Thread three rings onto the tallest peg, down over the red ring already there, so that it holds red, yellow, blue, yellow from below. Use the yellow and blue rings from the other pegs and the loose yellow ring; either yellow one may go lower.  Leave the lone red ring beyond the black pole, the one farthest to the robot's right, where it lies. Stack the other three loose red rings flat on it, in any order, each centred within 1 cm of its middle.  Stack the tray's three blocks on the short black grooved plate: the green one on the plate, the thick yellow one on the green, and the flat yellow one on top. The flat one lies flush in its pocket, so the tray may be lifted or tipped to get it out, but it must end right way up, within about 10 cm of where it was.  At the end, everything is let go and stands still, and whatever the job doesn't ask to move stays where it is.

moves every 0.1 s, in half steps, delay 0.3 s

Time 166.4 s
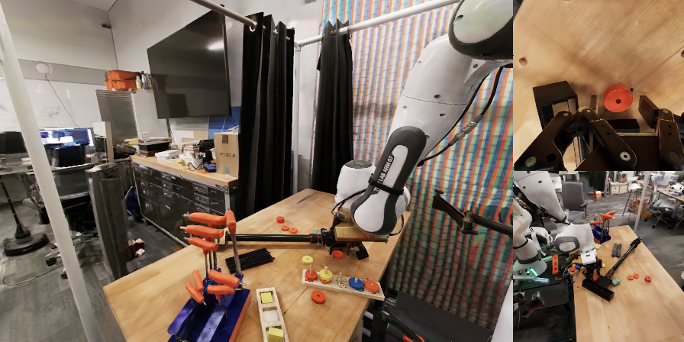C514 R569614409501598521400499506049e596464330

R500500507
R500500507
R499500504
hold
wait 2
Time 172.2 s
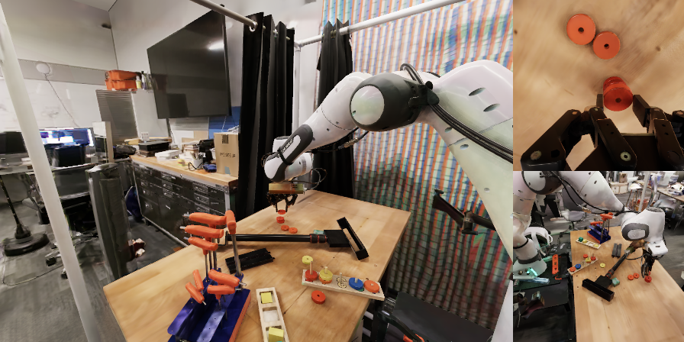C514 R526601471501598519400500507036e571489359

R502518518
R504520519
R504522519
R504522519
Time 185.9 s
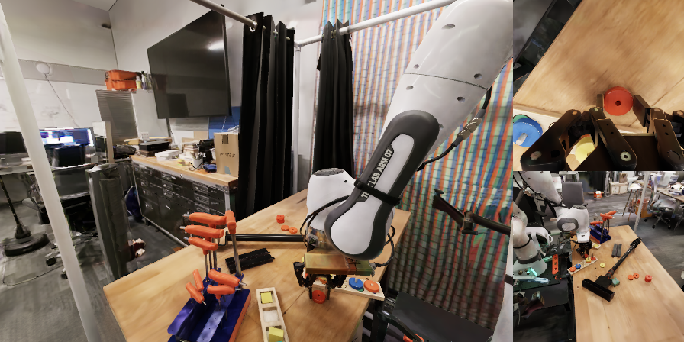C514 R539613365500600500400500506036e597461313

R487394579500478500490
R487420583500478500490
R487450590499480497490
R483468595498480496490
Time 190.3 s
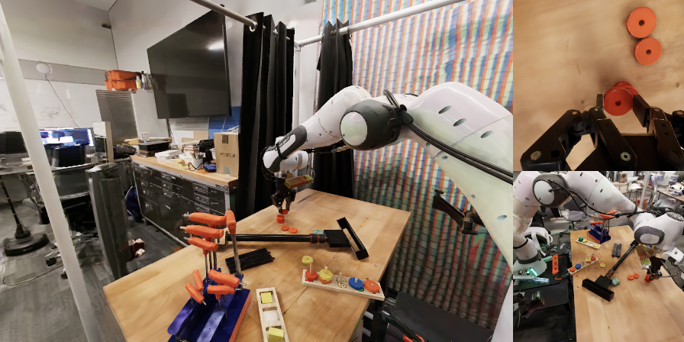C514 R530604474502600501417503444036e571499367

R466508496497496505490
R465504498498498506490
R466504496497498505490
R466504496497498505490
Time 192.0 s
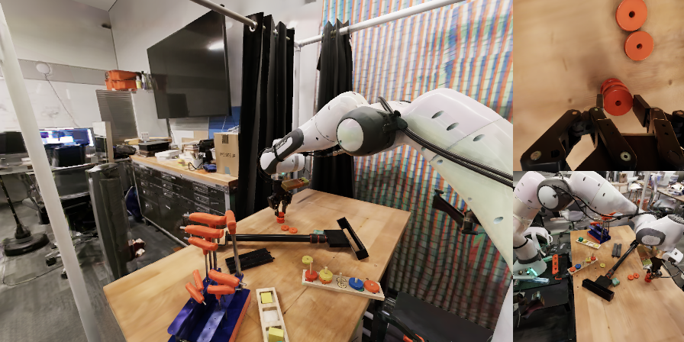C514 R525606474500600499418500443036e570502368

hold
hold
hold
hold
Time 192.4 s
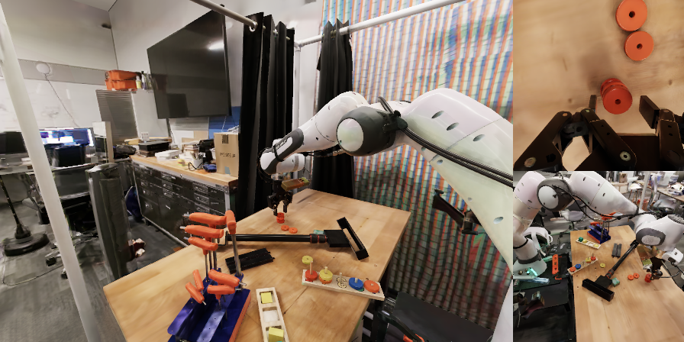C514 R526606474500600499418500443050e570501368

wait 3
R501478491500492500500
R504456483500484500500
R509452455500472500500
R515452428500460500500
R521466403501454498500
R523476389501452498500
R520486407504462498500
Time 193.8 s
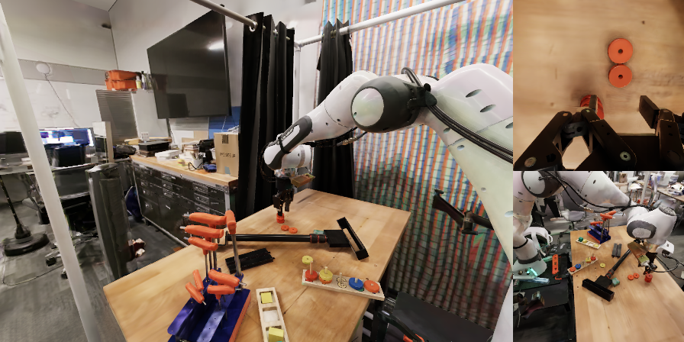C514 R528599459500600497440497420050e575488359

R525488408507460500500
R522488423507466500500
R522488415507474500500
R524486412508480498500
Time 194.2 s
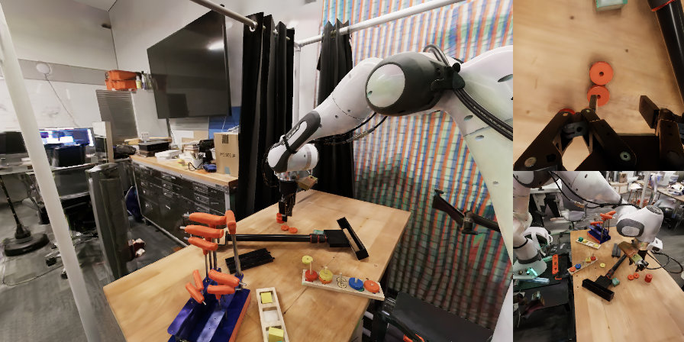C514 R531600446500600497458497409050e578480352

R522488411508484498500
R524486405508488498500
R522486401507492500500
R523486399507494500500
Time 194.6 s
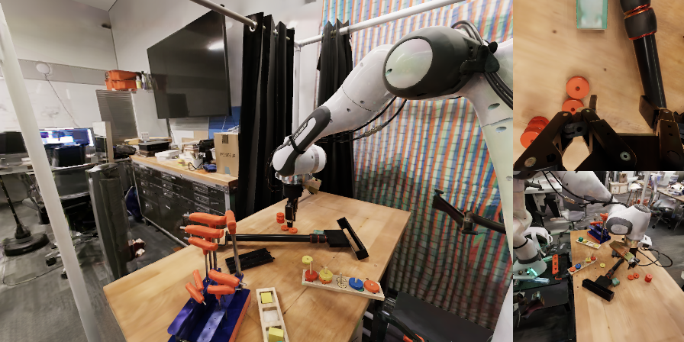C514 R533600435500600497466497406050e581474346

R523488399507494500500
R522490401507496500500
R521492410510496500500
R516490431510498500500
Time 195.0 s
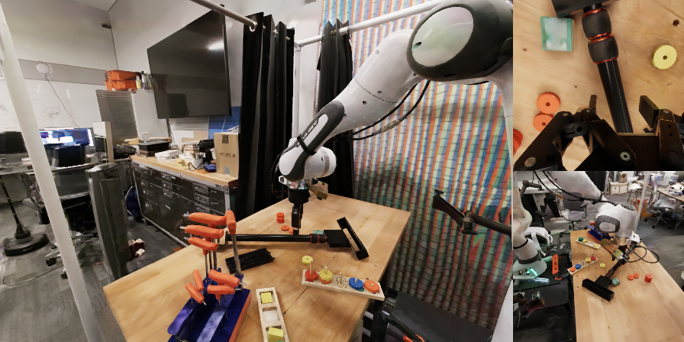C514 R536600421500600496469496405050e585469338

R512500447510500500500
R509508462510500500500
R505514472510500500500
R502516479507500500500
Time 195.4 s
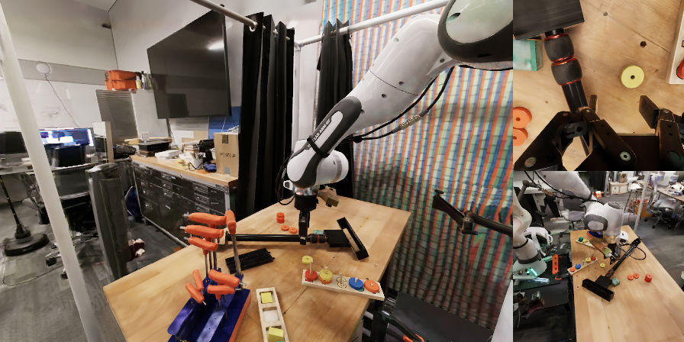C514 R539601408500600496472496404050e589465331

R499512484507502500500
R495508489507502500500
R494506491507502500500
R493506493507502500500
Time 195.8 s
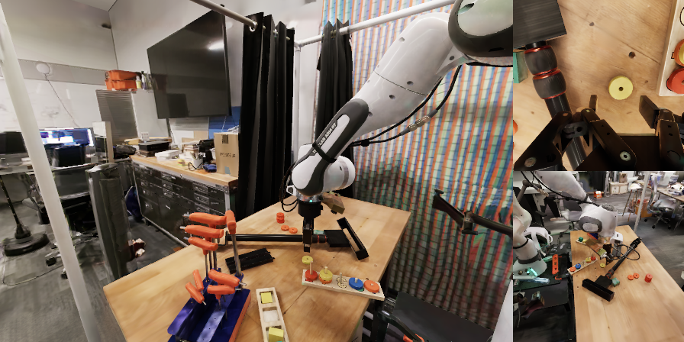C514 R541605405500600496472497404050e589465330

R493508493509502501500
R492506494509502501500
R489502498507502500500
R489498502507502500500
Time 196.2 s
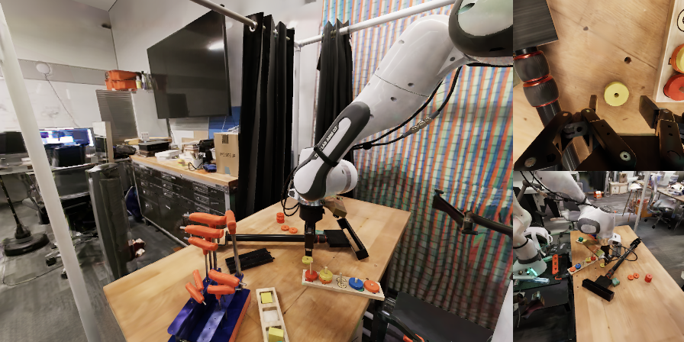C514 R542607402500600497473497404050e589465329

R488494507507502500500
R488494507507502500500
R488494507507502500500
R492494504506502499500
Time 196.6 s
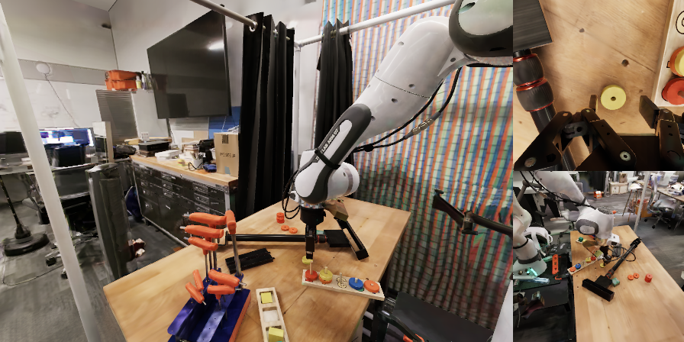C514 R542608402501600497473497404050e589465329

R496496502
hold
hold
hold
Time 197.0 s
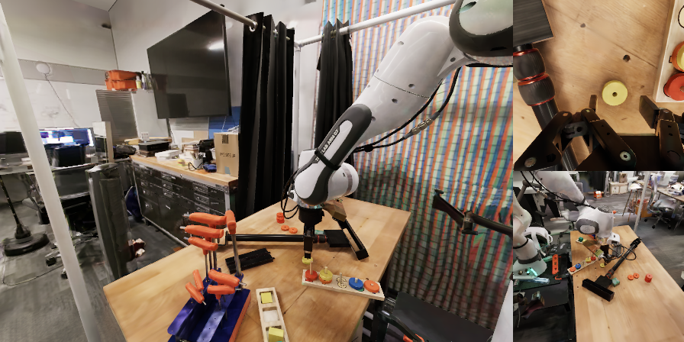C514 R540607402501600499472500404050e589465329

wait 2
R501506498
R502514501
R502522501
R501526503
R499530504
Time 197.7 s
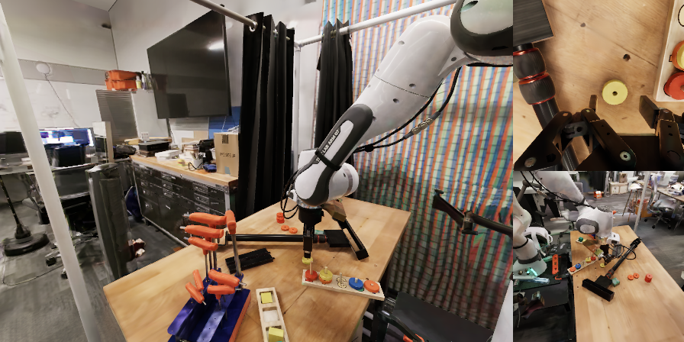C514 R540607402501600500472500404050e589465329

R498532506
R498534506
R498534506
R498534506
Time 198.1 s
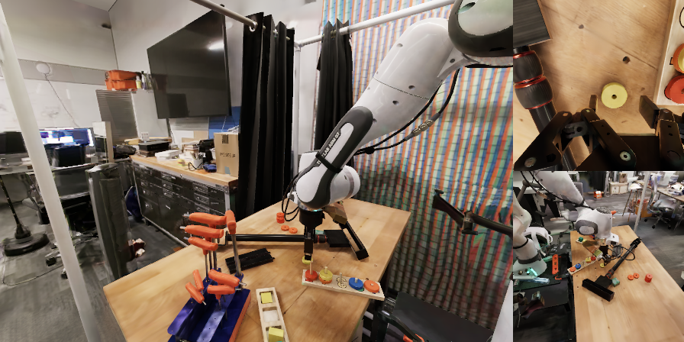C514 R541610402501600500472501404050e588465330

R497528505
R497520505
R495516507
R495512507
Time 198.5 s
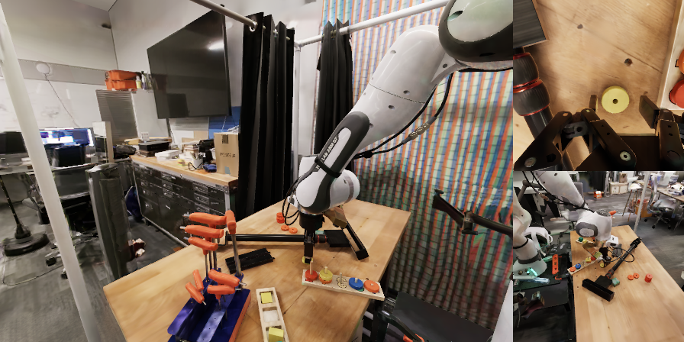C514 R541612402501600500472501404050e587466332

R495512507
R495512507
R495510507
R495508507
R495504507
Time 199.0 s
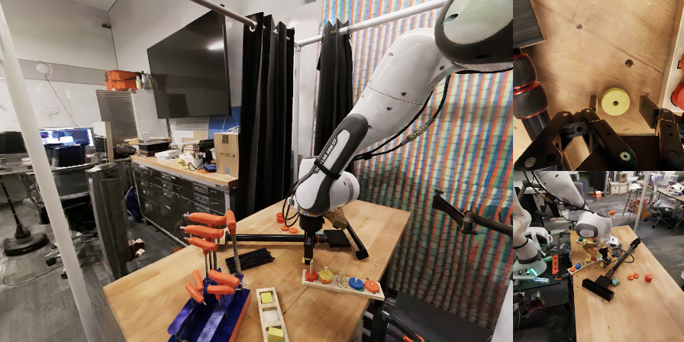C514 R541613402501600500472501404050e587466333

R497502505
R498500503
hold
hold
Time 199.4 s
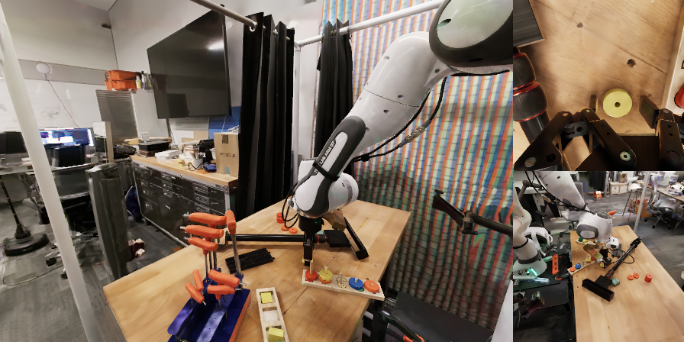C514 R541614402501600500472500404050e586467334

hold
hold
R501498498499500502460
R501498498499500502460
R501498498499500502460
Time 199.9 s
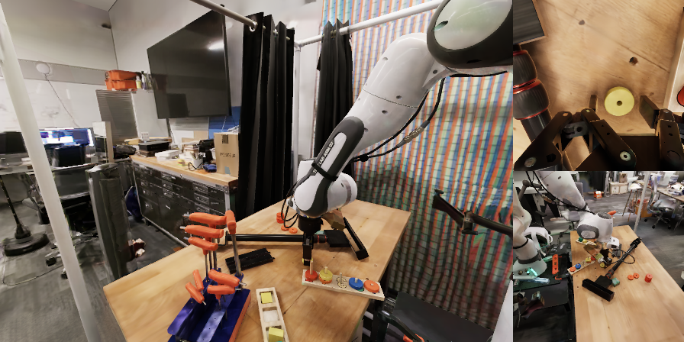C514 R540614403501600500472500404050e586467334

R501498498499500502462
R501498498500500500465
R501498498500500500465
R501498498500500500465
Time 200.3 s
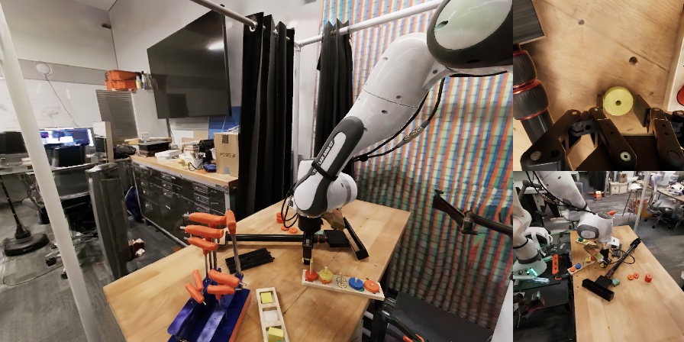C514 R540614403500600500471500404036e586467334

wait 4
R502476497499500494490
R504454498496500488490
R503436495494500474490
R500424493492500463490
R496430478490502454490
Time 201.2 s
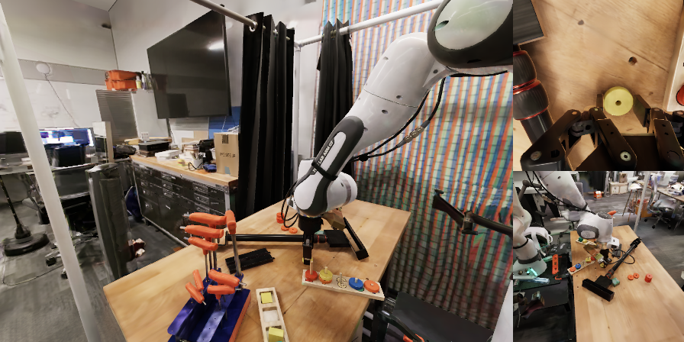C514 R541613402502600499472499404036e586467333

R492442466491504450490
R492456456490504447490
R490464452491504446490
R488470450495504458490
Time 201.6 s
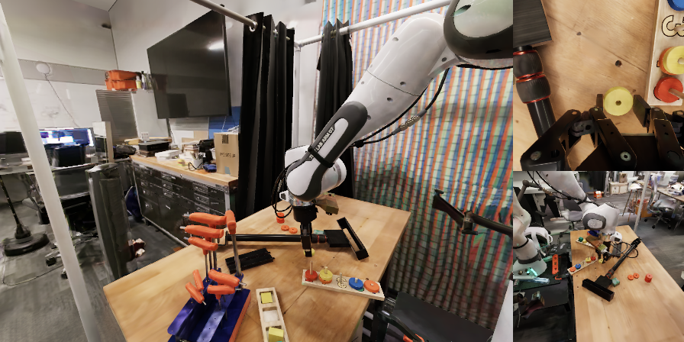C514 R541603398520598492474497404036e586466330

R486478457500504471490
R489482463504504481490
R496482471505504486490
R499480477505504489490
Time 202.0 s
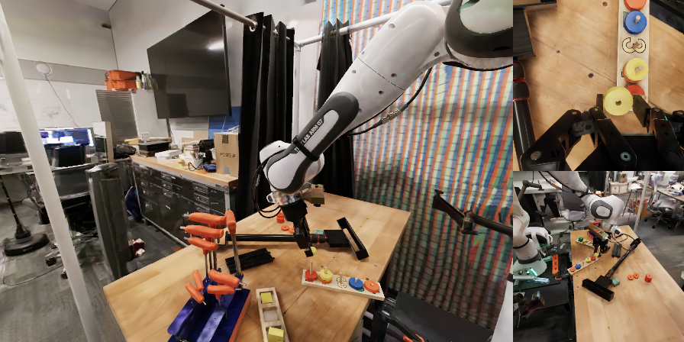C514 R538597388539591486473496404036e584466329

R500482486506504492490
R501492491506504492490
R502502494507504493490
R502510494507504493490
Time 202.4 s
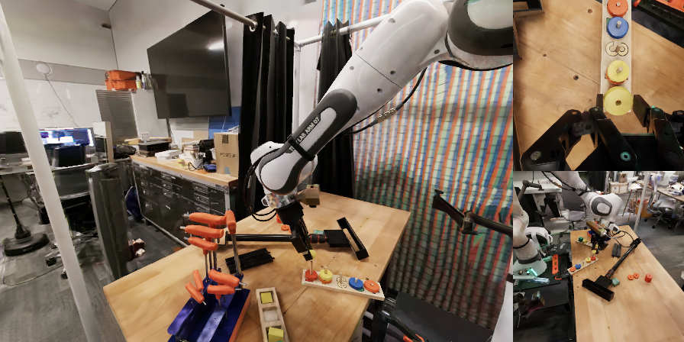C514 R537595383542589485473496404036e583466327

R503516492506504495490
R503520492505502493490
R502524494505502493490
R499522497506502495490
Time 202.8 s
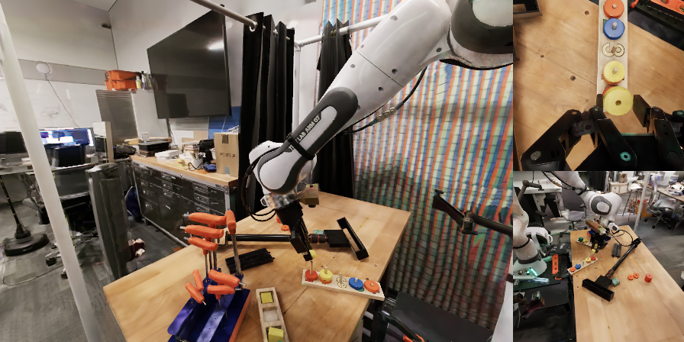C514 R537595382543589485473497404036e583466327

R499518502508504496490
R499514504508504496490
R498512506508504496490
R498510506508502496490
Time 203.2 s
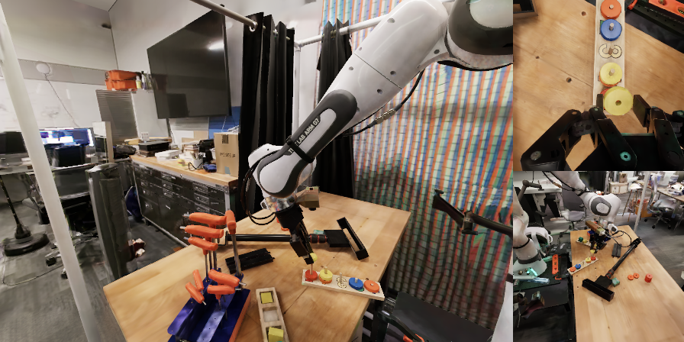C514 R537597380544588484473496404036e582466327

R498510506507502497490
R498510506507502497490
R501508506
R502504504
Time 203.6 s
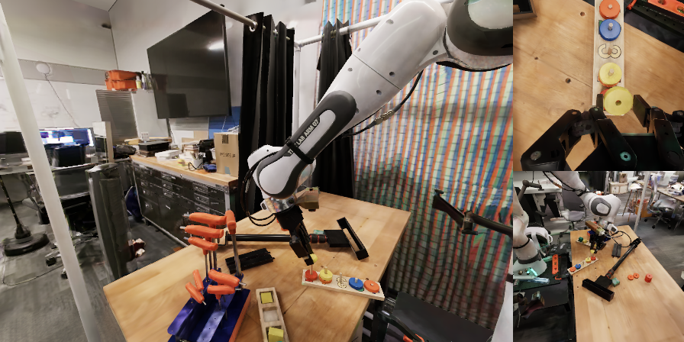C514 R537597380545588485472498404036e581466328

R502502504
R502498504
hold
hold
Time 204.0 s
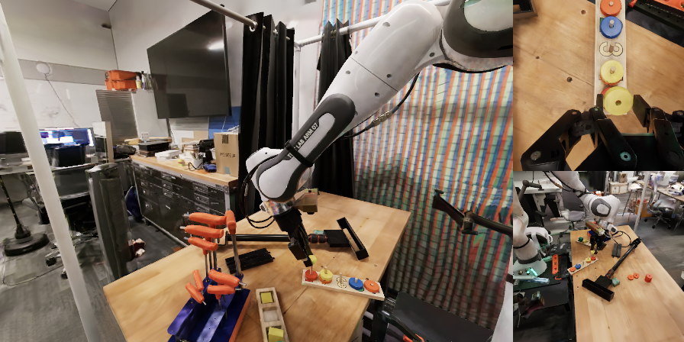C514 R537598381545588487472500404036e581466328

hold
hold
hold
R500500500
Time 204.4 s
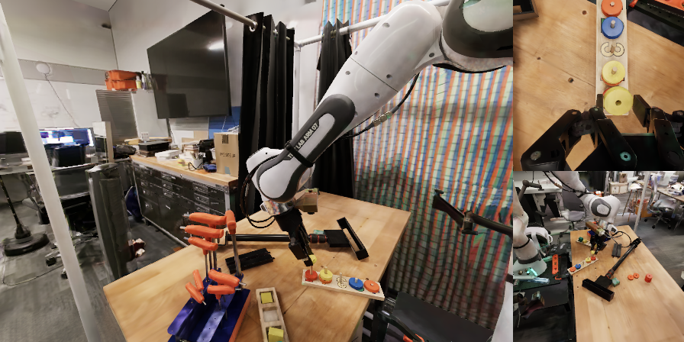C514 R537599381545588487471500404036e581467328

R499504502
R500504500
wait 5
R503504499
R506502499
R508502498
R508500498
R508498498
R506498499
R506496499
R504496498
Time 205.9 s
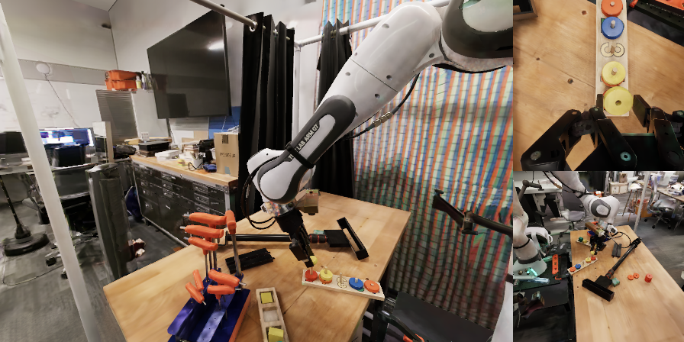C514 R538599381545588486471500404036e581466328

R504496498
R503496499
R503496499
R503496499
R503498499
R503500499
R502504501
R500506500
R499506502
R499506502
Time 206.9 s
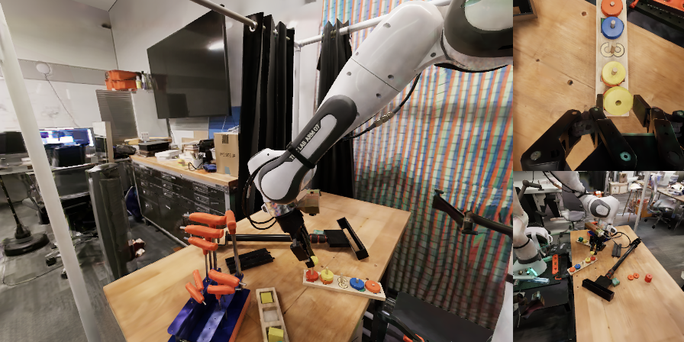C514 R538599381545588487471500404036e581466328

R499504502
R499504502
R499504502
R499504502
R499504502
R499504502
R499504502
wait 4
R500502500502500511490
R499502497507500522490
R499502497509500533490
R498500492512500540490
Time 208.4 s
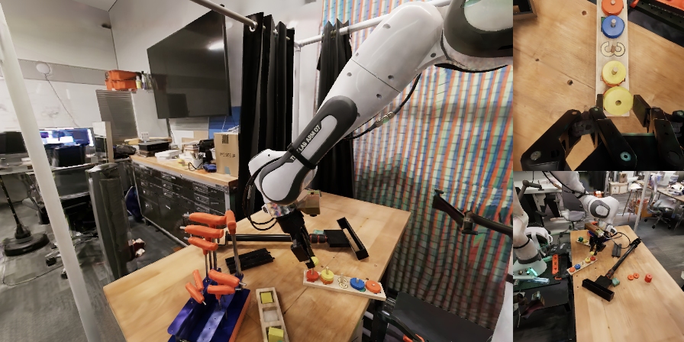C514 R538600381545588487472500404036e582466327

R501500488511502544490
R499498487511502544490
R503496485511502544490
R503496485511502544490
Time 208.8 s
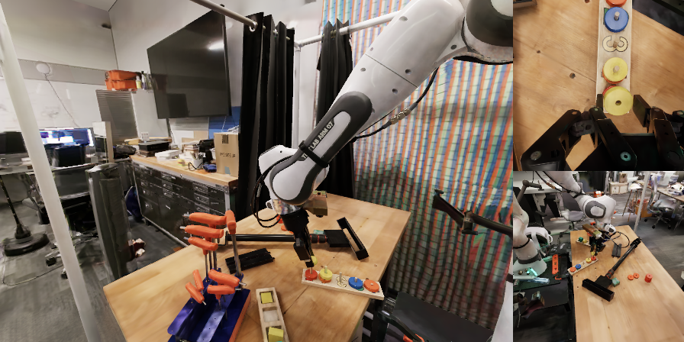C514 R538600382531595492473501404036e587464323

R506494485509502543490
R509492484509502540490
R507496486506502526490
R505502486502502511490
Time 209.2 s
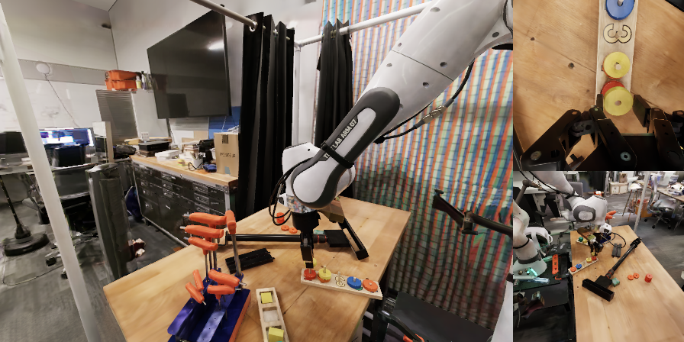C514 R537601382510599498473500404036e594461317

R499508487
R495512489
R493518493
R490522493
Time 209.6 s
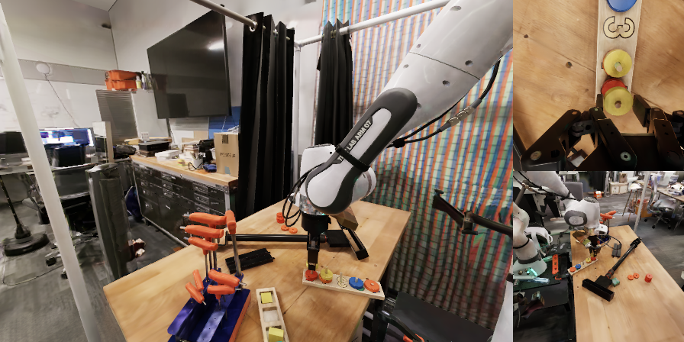C514 R538602381501600500473501404036e597461315

R490526493
R490526493
R490518493
R490512493
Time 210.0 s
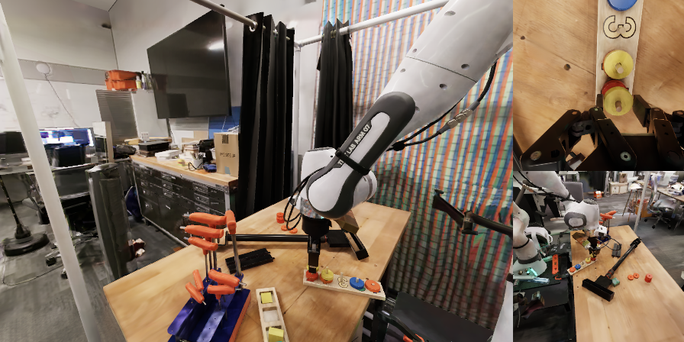C514 R539605381501600500473501404036e596461316

R490506493
R489504495
R500500500500500500490
hold
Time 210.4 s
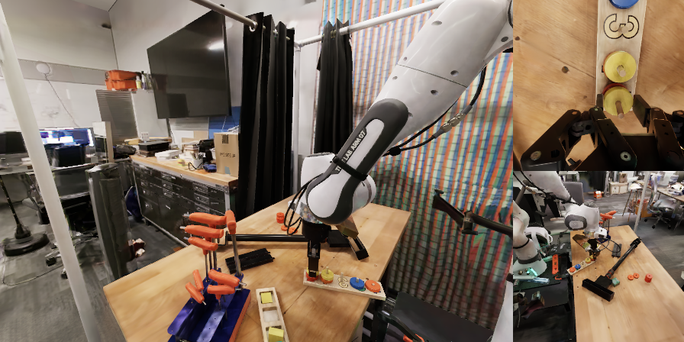C514 R539608381501600500473501404036e594461318

hold
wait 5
R500498500500500500516
R500498500500500500516
R500498500500500500516
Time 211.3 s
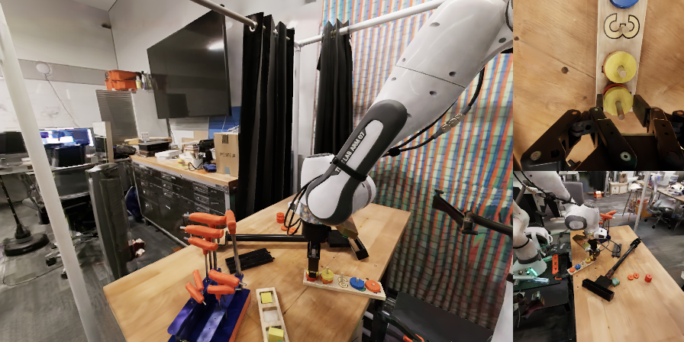C514 R539608381501600500473501404036e594462318

R500500500500500500510
hold
hold
hold
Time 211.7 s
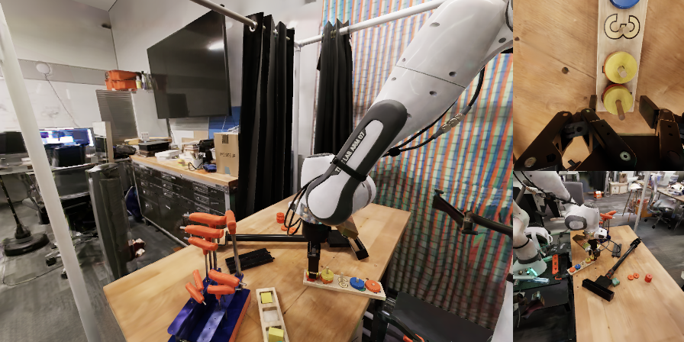C514 R539608381501600500473501404052e594461318

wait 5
R500474500
R500448500
R526436491
R553430483
R565442479
R584460470
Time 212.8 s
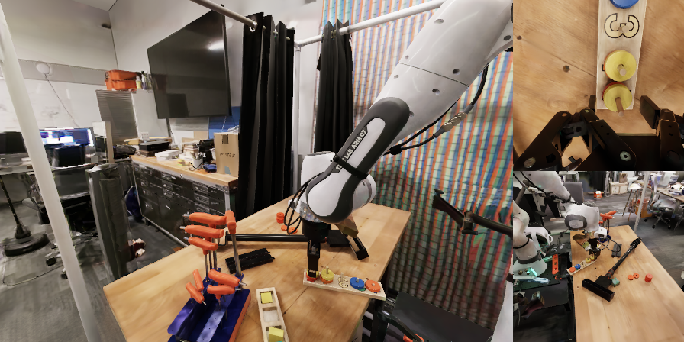C514 R539603381501600500473501404052e598461315

R594478465
R600488464499502502500
R585492468
R572500472
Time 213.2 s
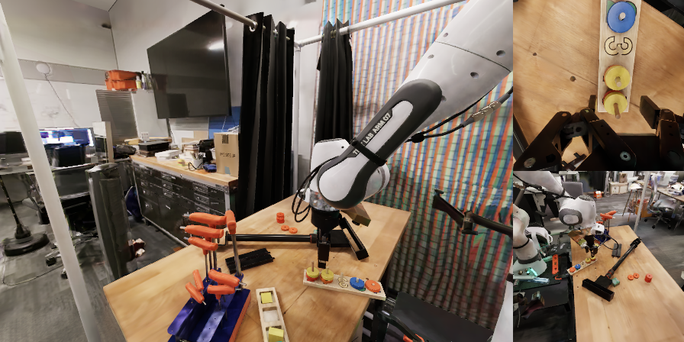C514 R549598379501600500473501404052e606460306

R560504476
R552510480
R543510486
R537510492
